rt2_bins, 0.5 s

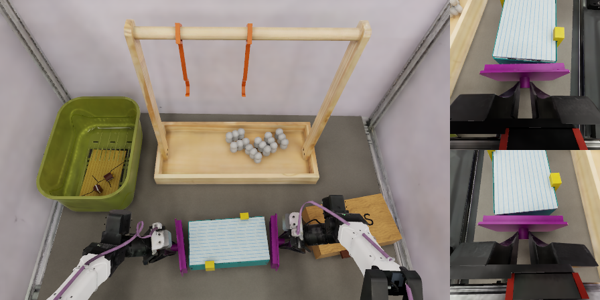R 252 -180 80, 2 87 -50, 100 -3 -1, 22. L 231 148 79, 16 -87 -47, -98 -18 0, 22. Camera 4 -2 1050, 50 0 -86, 1 -100 1

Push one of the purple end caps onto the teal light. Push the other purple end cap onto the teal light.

0 130 139 128 128 126 140 255 130 118 127 130 131 118 255
